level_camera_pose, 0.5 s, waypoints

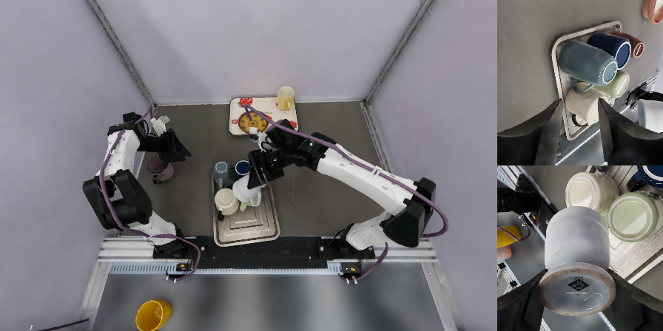R 1 627 286, -70 72 3, 62 58 52, 63. L -268 679 426, 63 69 36, 73 -68 4, 39. Camera 852, -3 88 48, 100 4 0
R500657322430572503562558552063 L433670356563569536573432504039

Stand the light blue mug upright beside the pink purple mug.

R507651332409541502540585534021 L455661358583539539542409499040
